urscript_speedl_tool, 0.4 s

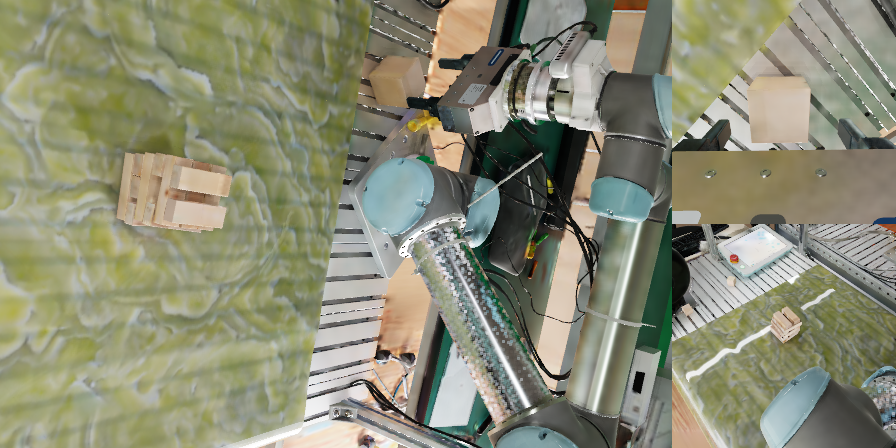R 976 580 -154, 0 100 0, 87 0 48, 91. Camera 665, 74 58 -32, 62 -79 0

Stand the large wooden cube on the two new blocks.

speedl(in_tool([0.005, -0.009, 0.024, 0.00, 0.00, 0.00]), a=5)
rq_move(44)
